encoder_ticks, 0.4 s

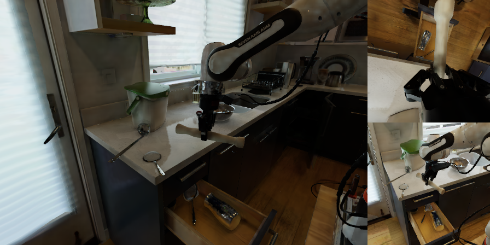R joints 13 5 -5 -120 10 124 -13, 541 109 95, -5 13 -99, -24 96 14, 35. Camera 167 664 419, 62 -69 -37, -74 -67 1
2193,2103,1995,678,2162,3458,1906,35

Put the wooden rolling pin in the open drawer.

2223,1988,2027,525,2209,3532,1981,0
